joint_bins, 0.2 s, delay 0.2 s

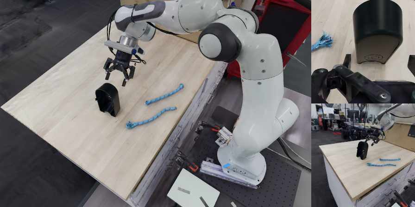R joints -21 34 13 -91 43 100 53, 638 72 129, -12 78 -61, 99 16 1, 89. Camera 132 472 841, 32 -47 -82, -83 -56 0

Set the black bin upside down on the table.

128 128 128 127 129 129 128 255
